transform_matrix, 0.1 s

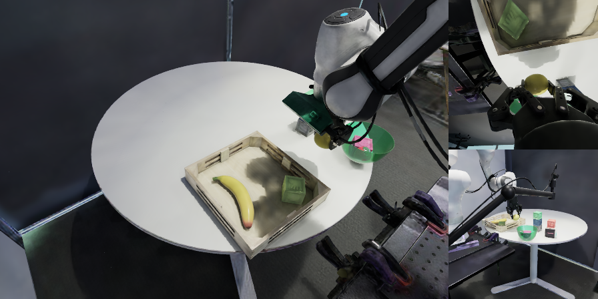R 463 -63 123, -5 -22 -97, 98 -19 0, 60. Camera 222 490 608, 56 -44 -71, -61 -79 1
matrix: 0.188 0.981 -0.047 0.463 0.957 -0.194 -0.218 -0.063 -0.223 -0.004 -0.975 0.123; gripper: 0.060

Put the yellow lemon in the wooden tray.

matrix: 0.068 0.998 -0.019 0.486 0.972 -0.071 -0.222 -0.030 -0.223 -0.003 -0.975 0.128; gripper: 0.021
